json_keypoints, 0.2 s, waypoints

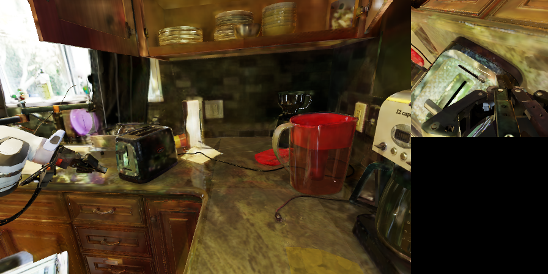R 255 438 277, 81 -11 -57, -33 73 -60, 0. Camera 214 -393 606, 51 81 -29, 83 -55 -6
{"arm": {"points": [157.4, 450.9, 345.4, 258.2, 430.6, 282.7, 251.6, 445.2, 270.6]}}

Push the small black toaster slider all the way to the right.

{"arm": {"points": [191.0, 461.7, 332.9, 292.3, 441.9, 270.9, 285.7, 456.6, 258.7]}}
